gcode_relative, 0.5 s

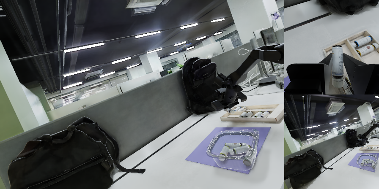R 594 -255 74, 58 -30 -75, -48 -88 -2, 19. Camera 57 573 397, 86 -50 -6, -48 -79 -37

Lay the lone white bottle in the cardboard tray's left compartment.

G91 G1 X2.1 Y-20.9 Z-6.1 A-1.0 B-0.1 C-2.0 S0.0
